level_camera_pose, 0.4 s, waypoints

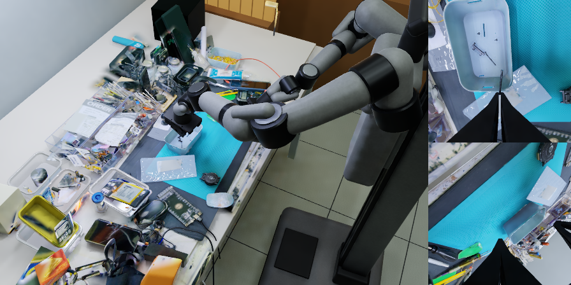R 105 964 937, -62 78 -9, -64 -57 -52, 0. L -91 969 895, -5 99 15, 81 13 -58, 2. Camera 1068, 1 75 66, 100 -1 0
R526741484438578491436443448000 L477742474495599515581513442002

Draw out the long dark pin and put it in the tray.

R526741485437577490436442449000 L476752482495599516580513442000
